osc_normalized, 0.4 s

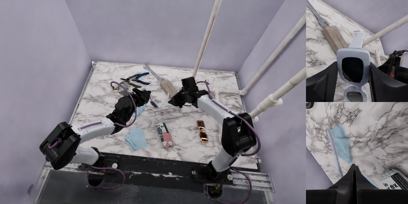R 370 -61 131, 48 40 -78, -48 -63 -62, 0. L 350 84 221, 96 -29 -5, -16 -67 72, 45. Camera -158 10 923, 54 3 -84, 9 -100 2

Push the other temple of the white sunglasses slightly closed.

[0.001, -0.002, 0.000, 0.000, 0.002, 0.004, 1.00, 0.000, 0.000, 0.000, 0.000, 0.000, 0.000, 1.00]
